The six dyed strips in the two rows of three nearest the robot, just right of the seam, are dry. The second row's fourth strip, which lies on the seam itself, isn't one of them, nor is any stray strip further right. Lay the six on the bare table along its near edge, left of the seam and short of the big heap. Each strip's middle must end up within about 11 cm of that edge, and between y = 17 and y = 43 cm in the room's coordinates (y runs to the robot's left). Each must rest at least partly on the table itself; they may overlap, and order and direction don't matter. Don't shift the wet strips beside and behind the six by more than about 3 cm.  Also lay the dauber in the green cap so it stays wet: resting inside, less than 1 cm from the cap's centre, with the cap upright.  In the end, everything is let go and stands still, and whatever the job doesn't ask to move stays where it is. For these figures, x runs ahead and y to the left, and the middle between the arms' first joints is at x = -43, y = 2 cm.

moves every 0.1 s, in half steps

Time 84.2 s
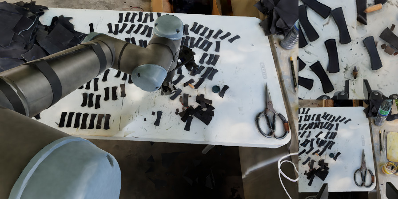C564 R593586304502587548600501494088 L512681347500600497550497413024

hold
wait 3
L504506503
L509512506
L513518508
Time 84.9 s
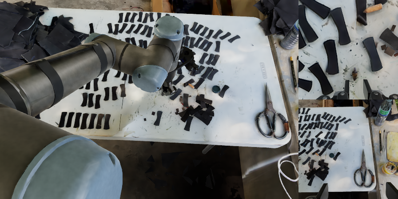C564 R593586304502587548600501494088 L512682347500600496550497413024

L517520511
L515522510
L513522508
L509518508
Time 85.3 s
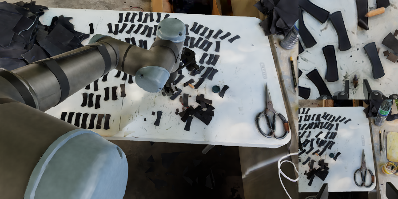C564 R593586304502587548600501494088 L514685348500600496550497414024

L505514505
L504510503
L502506502
hold
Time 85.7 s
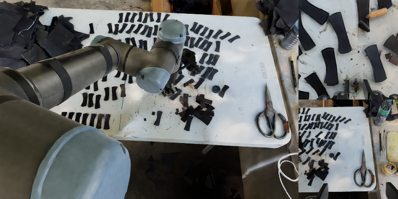C564 R593586304502587548600501494088 L514686349500600497550497413024

hold
hold
hold
L500498500500500500476
L500498500500500500476
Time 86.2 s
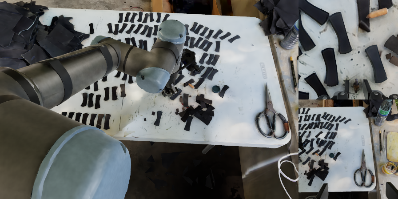C564 R593586304502587548600501494088 L514687349500600497550497413024

L500498500500500500476
hold
L500498500500500500490
L500498500500500500495
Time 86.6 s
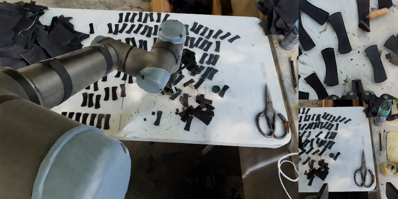C564 R593586304502587548600501494088 L514686349500600496550497414005

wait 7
L500490500
L500478500
L500476500
L500468500
L500462500
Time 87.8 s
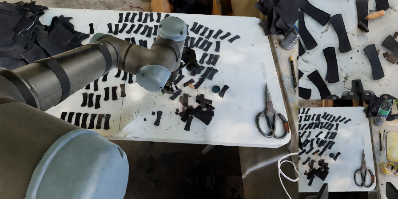C564 R593586304502587548600501494088 L514683349500600497550497413005

L500468500
L500476500
L500486500
L500492500
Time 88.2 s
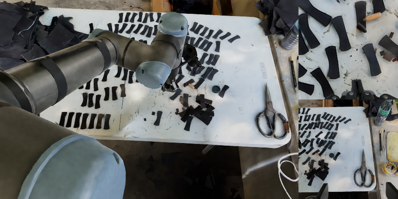C564 R593586304502587548600501494088 L514680349500600497550497413005

hold
hold
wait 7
L498504498
L518504503
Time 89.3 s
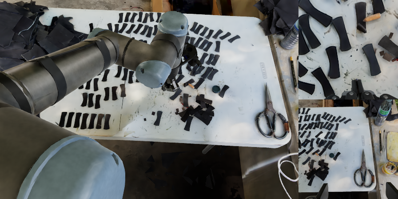C564 R593586304502587548600501494088 L514680349500600497550497413005

L569502511
L639500516
L708498515
L755500504
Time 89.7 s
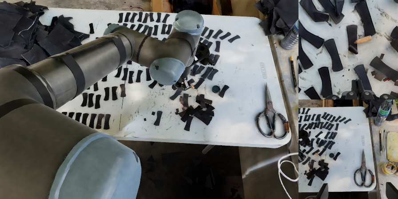C564 R593586304502587548600501494088 L528680351500600496550497413005

L711502497
L703504484
L661504479
L614502482
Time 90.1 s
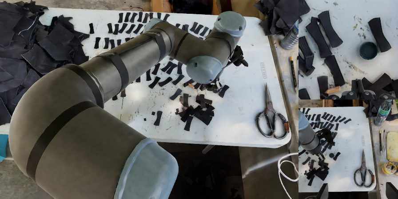C564 R593586304502587548600501494088 L553681350500600496550497413005

L573502487
L540500492
L519498497
L508498499
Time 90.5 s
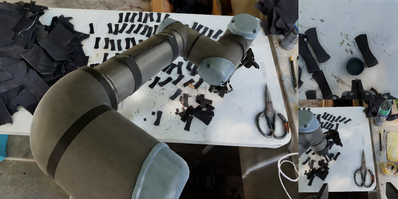C564 R593586304502587548600501494088 L559681348500600496550497413005

L504498501
hold
hold
hold
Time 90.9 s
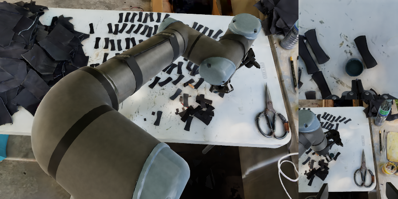C564 R593586304502587548600501494088 L560681348500600496550497413005

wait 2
L509502506
L517504511
L517504511
L522506514
L522508516
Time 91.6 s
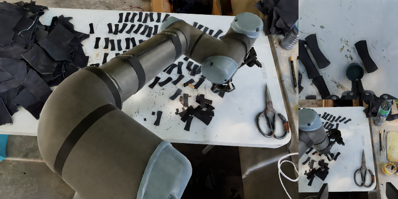C564 R593586304502587548600501494088 L562681350500600496550497414005

L518506513
L518508511
L517510511
L513512508
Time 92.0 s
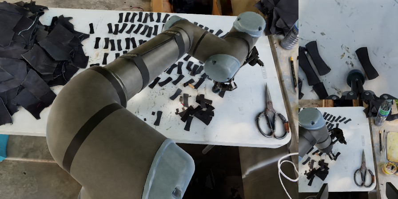C564 R593586304502587548600501494088 L564682351500600496550497414005

L509512506
L506510503
L502506500
L502504500
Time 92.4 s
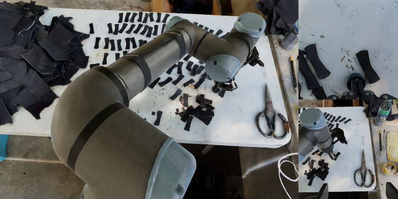C564 R593586304502587548600501494088 L565683352500600496550497414005

hold
L502502500500500500518
L500500500500500500518
L500500500500500500518
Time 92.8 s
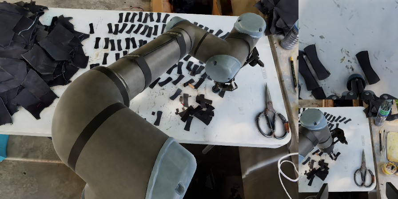C564 R593586304502587548600501494088 L565684352500600496550497414011

L500500500500500500518
L498500500500500500505
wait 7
L500492500
L500484500
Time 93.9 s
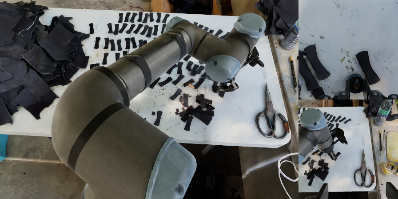C564 R593586304502587548600501494088 L565684352500600497550497413022

L500472500500500500540
L500462500500500500540
L502452502500500500540
L502450502500500500540
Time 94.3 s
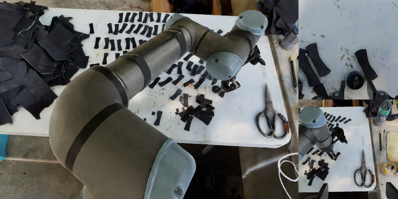C564 R593586304502587548600501494088 L565681352499600496550497414044

L502460502500500500540
L502470502500500500537
L502480502500500498525
L502486502500500498525
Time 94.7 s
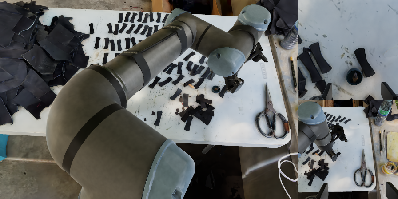C564 R593586304502587548600501494088 L565677352499600496550497414081

L502490502500500498512
L500492502
L500494502
L500496502
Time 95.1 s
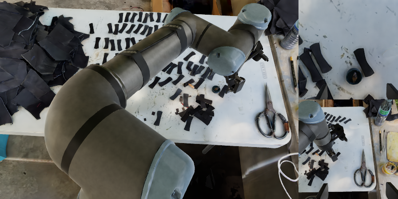C564 R593586304502587548600501494088 L565676352500600496550496413088

hold
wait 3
L489494502
L460478510500494502500
L414454519502484502500
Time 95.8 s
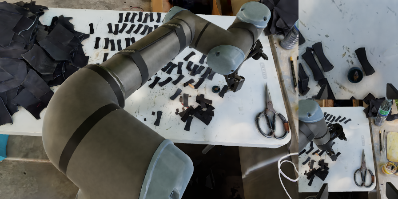C564 R593586304502587548600501494088 L563675352500600496551496414088

L358428524500472502500
L300404523502460502500
L249384513500450502500
L291408503500458502500
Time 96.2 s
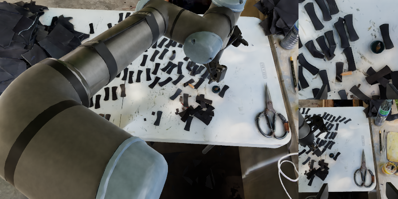C564 R593586304502587548600501494088 L542664355500600496563497422088

L262402484500452502500
L237404458500446502500
L288426460500456502500
L260426433500450502500
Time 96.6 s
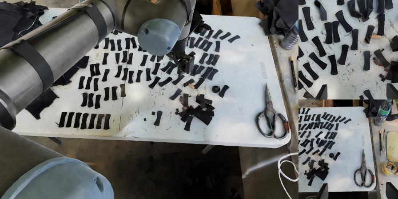C564 R593586304502587548600501494088 L514653353500600496577498436088

L246434405502444502500
L295450417500454502500
L281458388500448502500
L283472364500444502500
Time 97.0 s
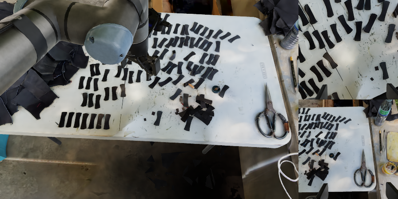C564 R593586304502587548600501494088 L486645342500600496589498454088

L330484386500454502500
L331494366500452502500
L343508355500450502500
L351518345500450502500
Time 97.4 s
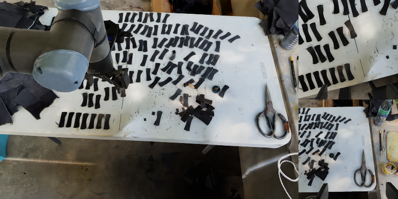C564 R593586304502587548600501494088 L465644327500600496596499473088

L368526347500452502500
L394530366500458502500
L425528397500468502500
L454522432500478502500
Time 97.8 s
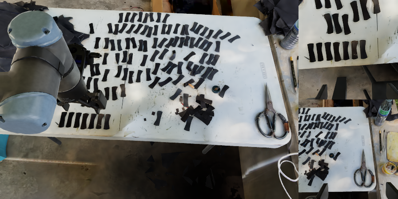C564 R593586304502587548600501494088 L451646310500600496600500490088

L474514461500488500500
L487510480500494500500
L493506491
L497504495
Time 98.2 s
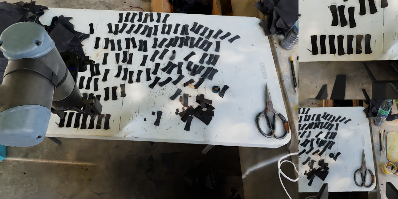C564 R593586304502587548600501494088 L449648307500600497600500494088

L498504498
hold
hold
hold
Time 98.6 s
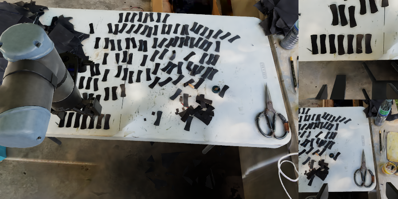C564 R593586304502587548600501494088 L449648307500600496600500494088

hold
hold
hold
hold
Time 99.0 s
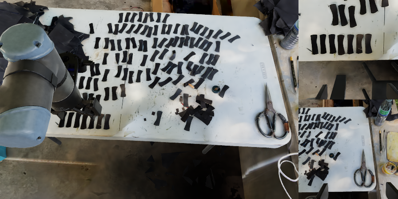C564 R593586304502587548600501494088 L449648307500600496600500494088

hold
hold
hold
hold
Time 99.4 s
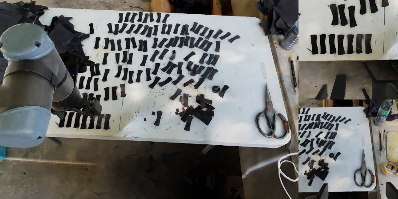C564 R593586304502587548600501494088 L449648307500600496600500494088

hold
hold
hold
hold
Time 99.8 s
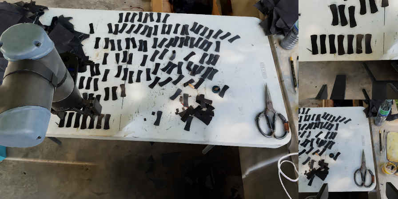C564 R593586304502587548600501494088 L449648307500600496600500494088

done
